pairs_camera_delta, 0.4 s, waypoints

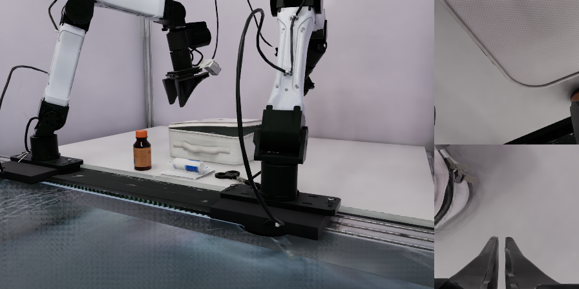R 213 -125 1066, -31 55 77, 91 -6 41, 0. L -113 -129 1052, 18 94 29, 43 18 -88, 85. Camera 237, 0 -98 -19

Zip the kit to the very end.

R: position x=-1 y=+6 z=+2 rotation rx=-0.5 ry=-0.2 rz=+0.4 | L: position x=-6 y=-12 z=-5 rotation rx=-0.1 ry=+0.5 rz=-1.2 grip=+1
